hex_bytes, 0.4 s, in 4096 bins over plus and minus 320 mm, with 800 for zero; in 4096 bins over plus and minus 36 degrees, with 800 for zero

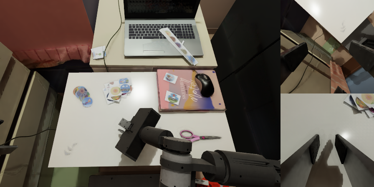R -51 568 109, -45 85 28, 52 0 86, 30. L -366 406 54, 7 99 7, 68 0 -74, 86. Camera 599, 2 91 41, 100 -2 0

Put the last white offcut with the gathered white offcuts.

5BC9A36AF7C45DD87FA60800800800800800800002
